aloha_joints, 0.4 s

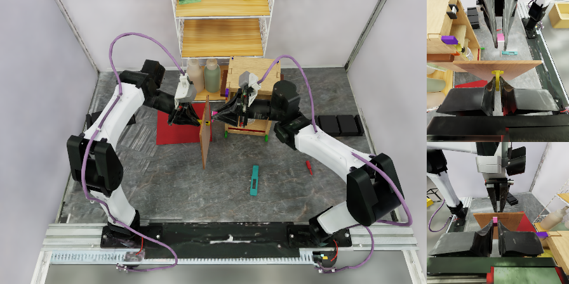R joints 28 85 58 26 -54 1, 289 21 287, 11 99 1, 99 -11 -4, 9. L joints -15 100 93 -71 64 75, 303 82 231, -13 -90 -42, -99 14 0, 8. Camera -189 12 955, 50 2 -87, 0 -100 -3
[-0.267, 1.738, 1.625, -1.233, 1.111, 1.315, 0.10, 0.492, 1.486, 1.006, 0.446, -0.949, 0.020, 0.11]

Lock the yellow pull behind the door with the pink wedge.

[-0.267, 1.738, 1.625, -1.233, 1.111, 1.315, 0.00, 0.504, 1.512, 1.017, 0.500, -0.918, 0.006, 0.00]
